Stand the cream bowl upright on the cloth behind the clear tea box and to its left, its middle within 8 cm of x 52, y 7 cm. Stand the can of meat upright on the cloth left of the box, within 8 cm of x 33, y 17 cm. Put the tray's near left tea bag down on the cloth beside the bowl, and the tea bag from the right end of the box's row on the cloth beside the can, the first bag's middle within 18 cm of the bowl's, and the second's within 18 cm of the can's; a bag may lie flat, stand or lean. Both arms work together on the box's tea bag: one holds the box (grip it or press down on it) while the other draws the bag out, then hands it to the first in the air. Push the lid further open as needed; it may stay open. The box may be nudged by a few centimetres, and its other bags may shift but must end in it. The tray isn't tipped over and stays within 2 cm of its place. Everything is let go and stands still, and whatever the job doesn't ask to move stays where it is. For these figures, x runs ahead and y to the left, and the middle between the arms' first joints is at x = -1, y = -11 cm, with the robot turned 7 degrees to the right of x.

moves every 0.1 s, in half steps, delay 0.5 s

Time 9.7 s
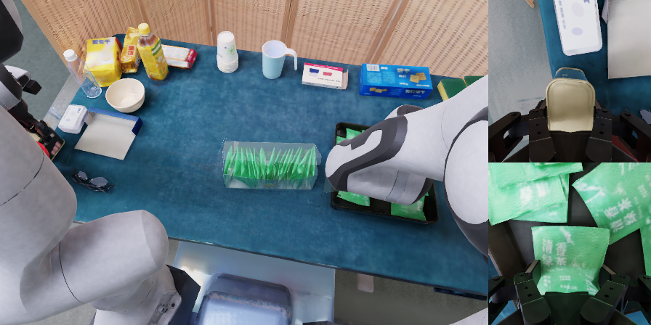C562 R576698333500600500589501454064e561545265 L354687369500600501594500467045e419548306

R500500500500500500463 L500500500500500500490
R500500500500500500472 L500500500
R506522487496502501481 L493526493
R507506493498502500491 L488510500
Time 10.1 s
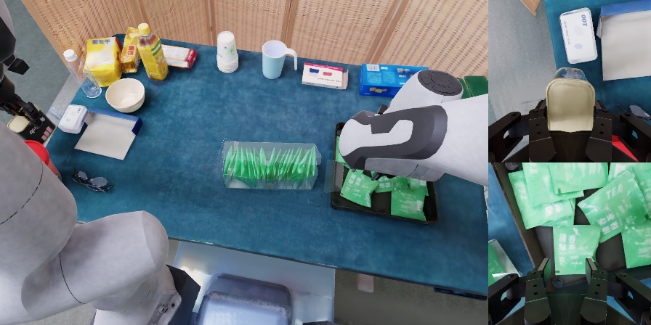C562 R575678337498600501589502454040e562539251 L354671373501600502594500465045e421545299

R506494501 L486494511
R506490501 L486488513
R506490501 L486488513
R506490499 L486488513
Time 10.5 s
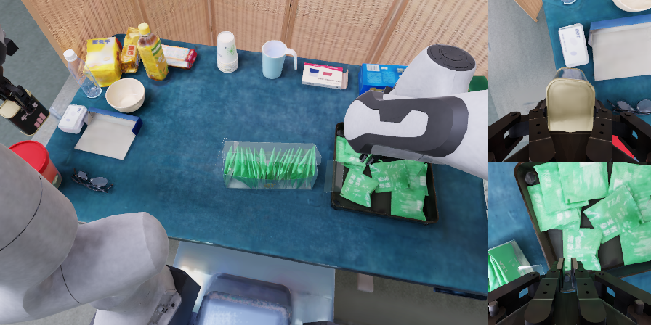C562 R574670340498600502589503455005e562538245 L356662374502600503594499465045e424542293

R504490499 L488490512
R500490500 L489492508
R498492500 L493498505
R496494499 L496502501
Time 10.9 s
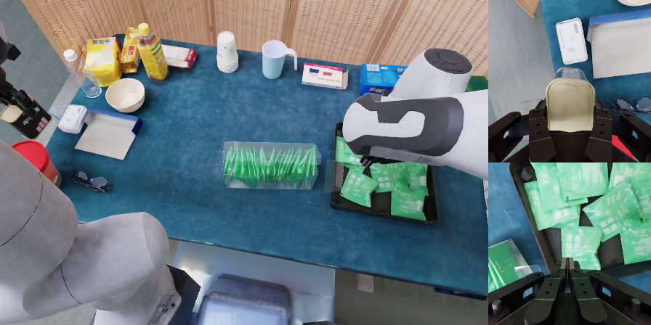C562 R574671339498600501589503454001e562538246 L357663373503600502594498465045e424542294

R497498496 L498504498
R499500496 L500504498
R501502496
R501502496
